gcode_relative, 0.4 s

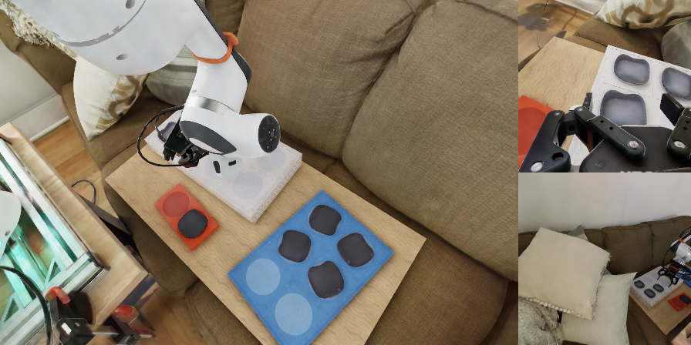R 412 -14 308, -20 81 -55, 93 34 16, 87. Camera 278 -518 880, 30 42 -86, 70 -71 -11

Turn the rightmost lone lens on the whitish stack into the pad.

G91 G1 X1.9 Y1.9 Z-12.3 A-0.7 B4.5 C-2.3 S87.8
